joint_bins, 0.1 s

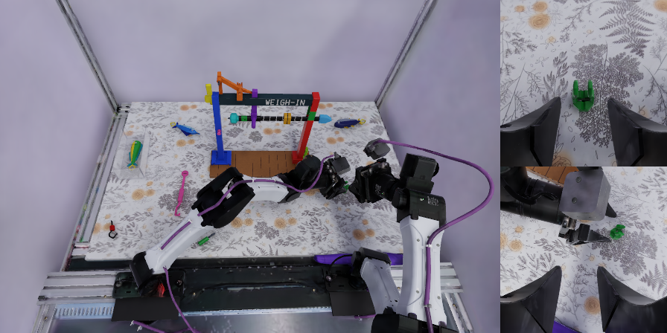R joints -17 41 48 -52 -32 -26, 211 -292 210, 74 31 -59, 39 -92 0, 38. L joints -59 147 105 28 18 5, 306 -309 60, 20 -95 -22, -98 -21 -1, 48. Camera -199 42 899, 57 -4 -82, -3 -100 2

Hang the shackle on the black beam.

128 128 128 128 128 128 110 128 130 131 127 127 128 139
